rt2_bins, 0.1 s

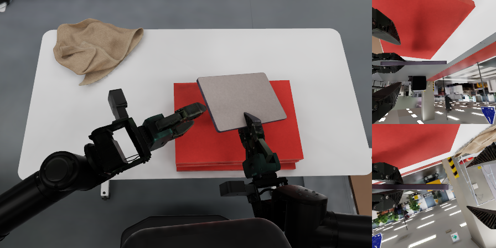R 399 -170 204, 98 16 -8, 13 -35 93, 10. L 387 -44 253, 44 -82 -36, 13 -34 93, 78. Camera 147 15 884, 33 -3 -95, -3 -100 2

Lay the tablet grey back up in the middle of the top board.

0 128 128 128 128 128 128 255 135 118 124 128 128 126 157
